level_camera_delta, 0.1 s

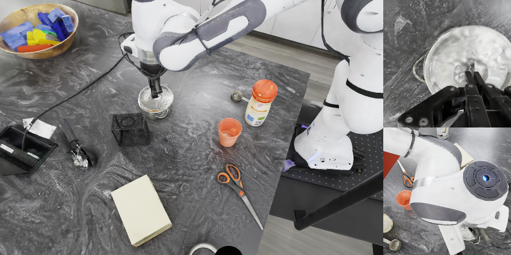R -129 652 557, -8 100 -3, 31 0 -95, 6. Camera 737, 0 84 54, 100 0 0

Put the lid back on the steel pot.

R498501500500500500495
